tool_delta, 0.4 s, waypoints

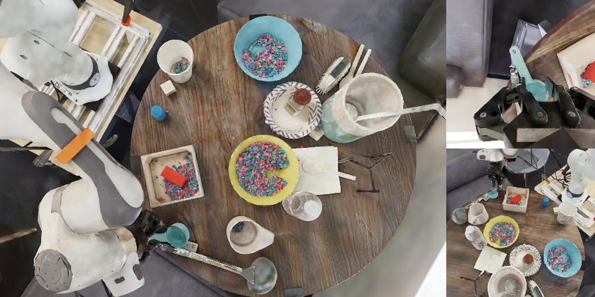R -165 870 -115, 28 96 4, 31 -13 94, 39. Camera 919, 0 99 11, 100 0 0

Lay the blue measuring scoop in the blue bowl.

R485511485493497480494
